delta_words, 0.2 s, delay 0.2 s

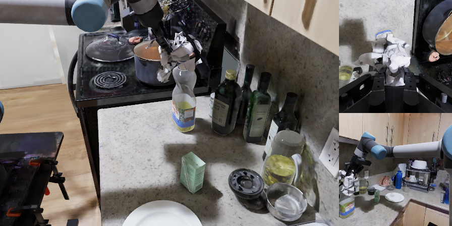R -5 383 879, 41 88 23, -13 -19 97, 29. Camera 719, 0 60 80, 100 0 0

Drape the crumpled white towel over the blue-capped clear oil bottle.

R left 9 up 9 near 2 tipaway 0 close 29
